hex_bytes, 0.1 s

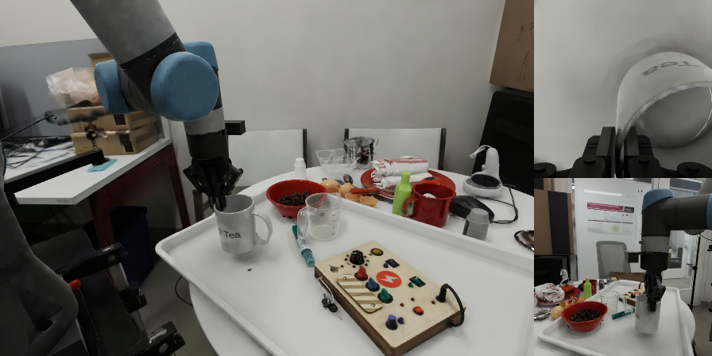R -125 275 537, 0 100 0, 94 0 -35, 5. Camera 406, -3 39 92, 100 8 0

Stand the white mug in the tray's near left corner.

81876181F7FC8066BFFFF
